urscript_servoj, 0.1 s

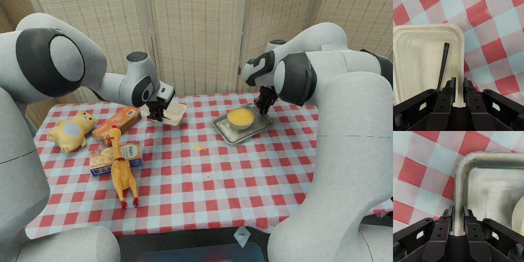R joints -9 50 2 -82 -3 131 105, 712 -342 44, -2 -2 -100, -42 91 -1, 14. L joints 13 34 -23 -112 21 154 45, 655 134 84, 19 -8 -98, -90 37 -21, 11. Camera -100 -8 762, 70 -1 -72, -4 -100 -2
servoj([-0.1488, 0.8656, 0.0262, -1.4345, -0.0530, 2.2790, 1.8266]) # right
rq_move(214) # right
servoj([0.2321, 0.5928, -0.4005, -1.9520, 0.3580, 2.6860, 0.7893]) # left
rq_move(223) # left

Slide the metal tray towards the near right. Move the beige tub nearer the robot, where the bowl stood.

servoj([-0.2089, 0.7458, 0.0420, -1.6448, -0.0395, 2.3917, 1.7472]) # right
rq_move(255) # right
servoj([0.1577, 0.4648, -0.3423, -2.1312, 0.3568, 2.7615, 0.5647]) # left
rq_move(255) # left
